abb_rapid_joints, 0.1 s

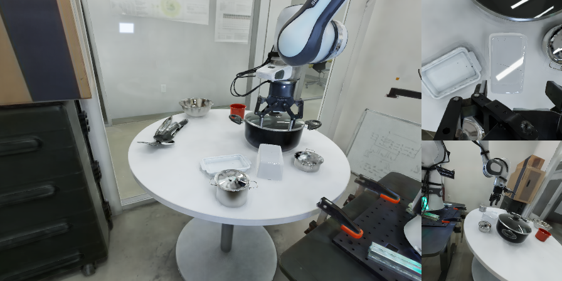R joints -9 2 10 -147 -2 150 -131, 449 4 156, 1 -2 -100, -72 -69 1, 82. Camera 36 545 431, 74 -51 -45, -56 -83 2
MoveAbsJ [-9.3,2.4,10.0,-147.3,-1.9,149.9,-130.7], vmax, fine, tool0;
g_MoveTo 81.7;

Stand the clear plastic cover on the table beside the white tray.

MoveAbsJ [-10.4,0.8,11.0,-148.4,0.5,149.1,-133.3], vmax, fine, tool0;
g_MoveTo 82.0;
